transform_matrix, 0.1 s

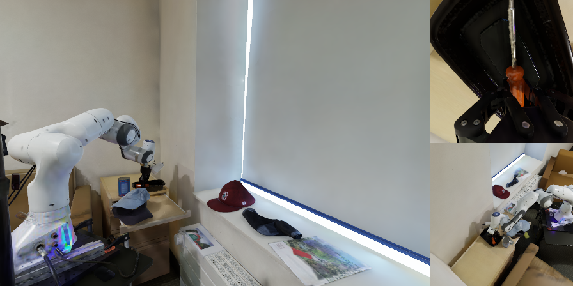R 745 319 31, 11 27 -96, -93 -32 -19, 31. Camera -386 -825 539, 88 46 -12, 46 -89 3
matrix: 0.354 -0.929 0.107 0.745 -0.909 -0.315 0.273 0.319 -0.220 -0.194 -0.956 0.031; gripper: 0.031

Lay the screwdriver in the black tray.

matrix: 0.360 -0.928 0.094 0.744 -0.902 -0.321 0.288 0.322 -0.237 -0.188 -0.953 0.030; gripper: 0.000
